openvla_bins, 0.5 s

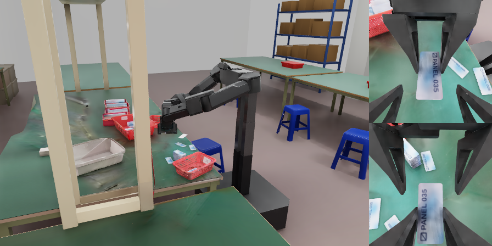R -112 46 1839, 4 92 -39, -100 1 -6, 34. L -110 58 1799, -3 35 93, 100 -3 5, 75. Camera 807, 0 -94 -34

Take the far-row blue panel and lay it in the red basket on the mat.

128 128 128 128 128 128 61 127 129 132 127 128 128 195
